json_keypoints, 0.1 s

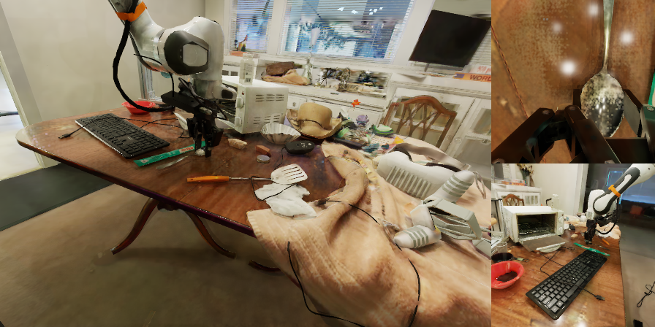R 595 -223 19, -3 3 -100, 20 98 3, 44. Camera 110 -599 294, 81 37 -45, 46 -88 9
{"arm": {"points": [598.6, -226.6, 138.6, 589.2, -254.3, 17.8, 601.8, -191.2, 19.5]}}

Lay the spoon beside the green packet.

{"arm": {"points": [603.7, -225.8, 134.8, 601.4, -237.7, 14.8, 605.8, -213.2, 14.8]}}
